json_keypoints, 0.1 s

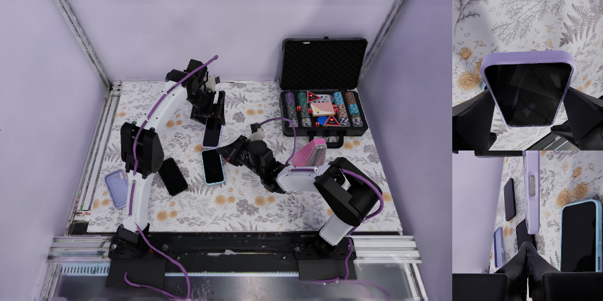R 311 38 134, 72 64 -27, 16 -53 -83, 0. L 429 63 143, 17 -47 -87, -28 -87 41, 75. Camera -171 6 965, 50 1 -87, 1 -100 -1
{"right": {"points": [225.4, -39.5, 166.6, 309.6, 43.1, 142.7, 312.9, 32.5, 126.0]}, "left": {"points": [409.0, 119.5, 246.6, 415.8, 21.9, 162.3, 442.5, 104.3, 122.8]}}

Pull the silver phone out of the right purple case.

{"right": {"points": [230.1, -36.2, 178.1, 314.0, 48.3, 160.4, 318.2, 38.3, 143.6]}, "left": {"points": [408.1, 113.5, 262.0, 422.9, 30.4, 172.6, 440.1, 75.8, 149.4]}}
